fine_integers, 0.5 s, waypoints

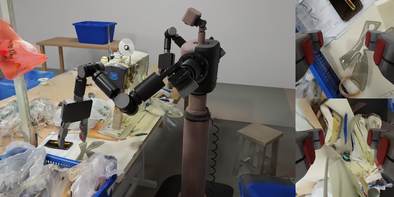R 352 -420 109, -8 37 -93, -84 47 26, 106. L 541 522 76, 29 -6 -96, -50 -86 -9, 106. Camera -372 1719 847, 35 -87 -34, -93 -37 0
35221,-42042,10860,-14508,25958,5584,10600,54075,52169,7579,-29823,8173,-4645,10600

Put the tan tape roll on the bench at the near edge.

35212,-42033,10857,-14508,25956,5593,10598,41533,57731,7998,-26045,17546,-1492,10600
